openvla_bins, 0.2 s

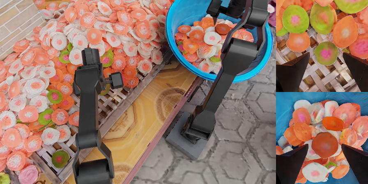R 367 -280 726, 6 28 96, 88 44 -18, 74. L -157 -24 735, -8 6 99, 97 -21 10, 74. Camera 696, 0 -40 -92

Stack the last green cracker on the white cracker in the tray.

127 123 111 136 130 127 219 128 133 136 129 128 128 220
